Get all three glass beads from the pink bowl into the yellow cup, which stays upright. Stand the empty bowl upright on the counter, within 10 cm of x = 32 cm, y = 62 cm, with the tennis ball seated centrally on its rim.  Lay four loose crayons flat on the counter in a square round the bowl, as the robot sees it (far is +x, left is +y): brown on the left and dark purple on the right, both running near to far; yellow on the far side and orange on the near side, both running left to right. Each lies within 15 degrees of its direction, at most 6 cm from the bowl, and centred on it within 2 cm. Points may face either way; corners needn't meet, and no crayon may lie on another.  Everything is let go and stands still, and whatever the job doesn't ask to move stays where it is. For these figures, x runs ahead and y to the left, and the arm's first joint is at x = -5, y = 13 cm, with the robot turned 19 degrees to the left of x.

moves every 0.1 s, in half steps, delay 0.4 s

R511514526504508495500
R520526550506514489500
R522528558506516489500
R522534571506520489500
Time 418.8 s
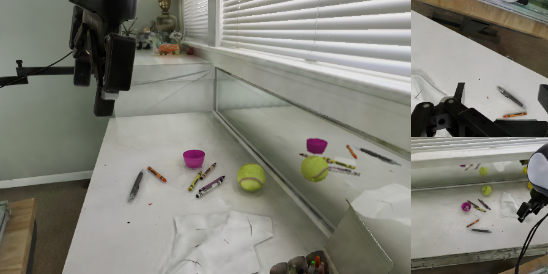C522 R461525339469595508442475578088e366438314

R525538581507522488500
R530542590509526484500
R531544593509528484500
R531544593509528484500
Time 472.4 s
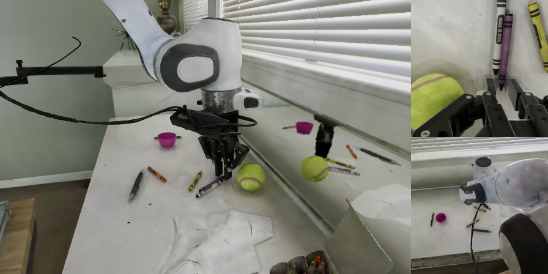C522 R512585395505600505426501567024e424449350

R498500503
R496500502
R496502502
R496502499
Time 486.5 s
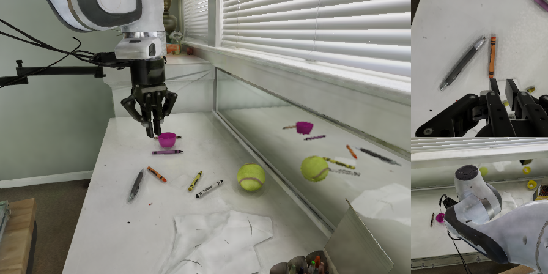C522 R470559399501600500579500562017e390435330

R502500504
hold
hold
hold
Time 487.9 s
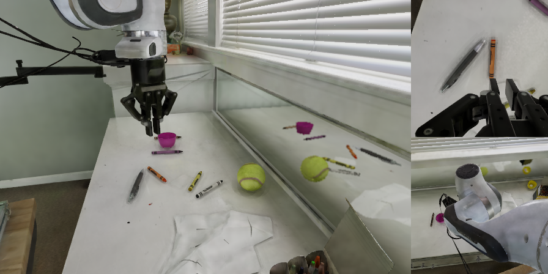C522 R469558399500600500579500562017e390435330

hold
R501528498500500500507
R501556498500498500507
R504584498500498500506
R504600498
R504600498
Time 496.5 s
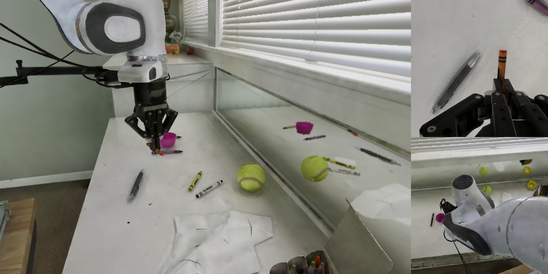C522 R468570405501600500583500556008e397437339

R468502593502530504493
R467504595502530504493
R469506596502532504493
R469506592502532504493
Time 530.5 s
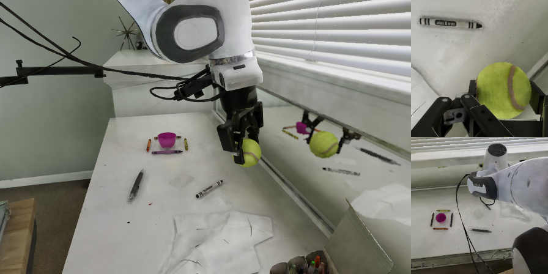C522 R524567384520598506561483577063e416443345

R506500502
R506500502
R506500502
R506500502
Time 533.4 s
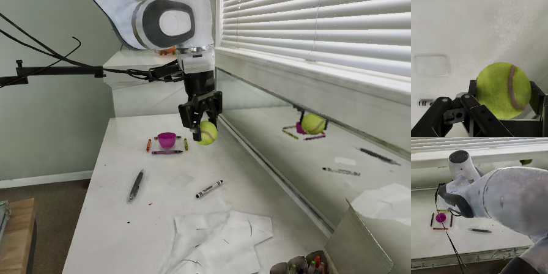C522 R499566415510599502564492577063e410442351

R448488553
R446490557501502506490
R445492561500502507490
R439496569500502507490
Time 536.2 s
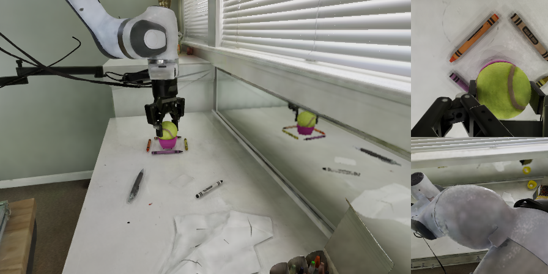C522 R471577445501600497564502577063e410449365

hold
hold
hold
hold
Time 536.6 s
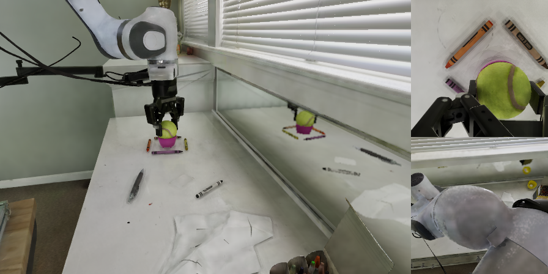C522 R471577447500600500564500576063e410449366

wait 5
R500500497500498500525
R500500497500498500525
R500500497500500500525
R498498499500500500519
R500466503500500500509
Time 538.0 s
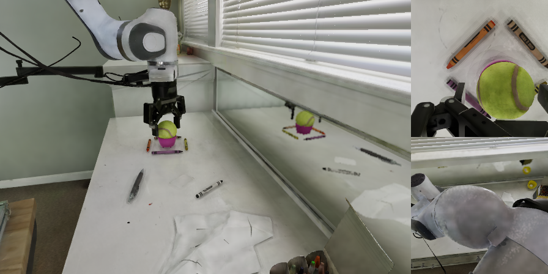C522 R470578446500600500564501577088e410448365

R506342485
R513344480
R516350475
R515394479
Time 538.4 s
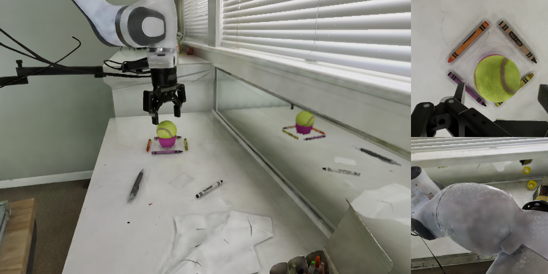C522 R471563447500600501564499577088e407445360

R512438484
R507476488
R506496489493500500500
R506498492493500500500
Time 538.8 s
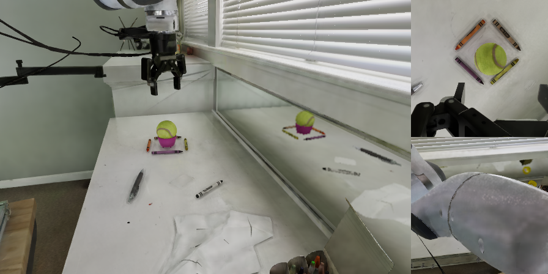C522 R472542446500600503564498577088e403441353

R508498493
R510496497
R507496500
R505498504
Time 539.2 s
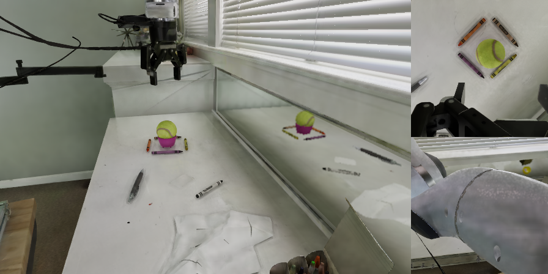C522 R472539445499600502564499577088e402440352

R502498504
hold
hold
hold
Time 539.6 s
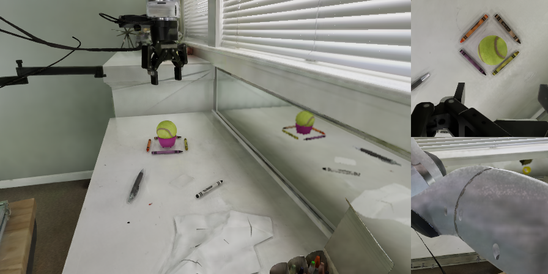C522 R473539444500600500564500577088e402441352

hold
hold
hold
hold
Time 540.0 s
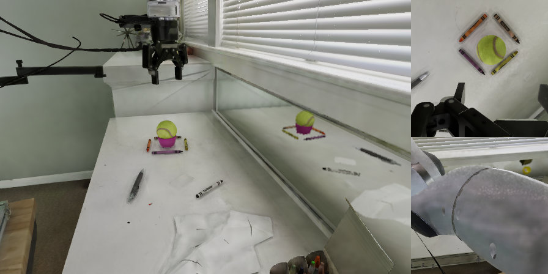C522 R473539444500600500563500577088e402441352

hold
hold
hold
hold
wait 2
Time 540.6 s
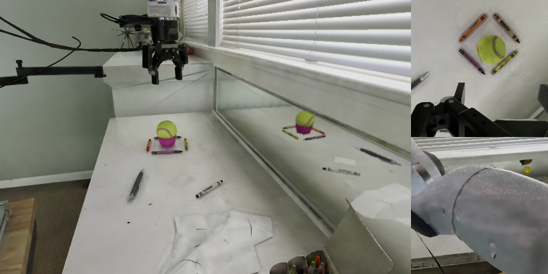C522 R473539444500600500564500577088e402441352

hold
hold
hold
hold
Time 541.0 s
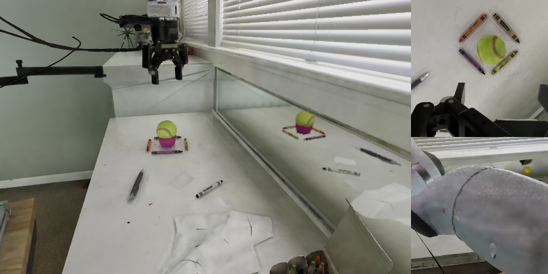C522 R473539444500600500564500577088e402441352

done
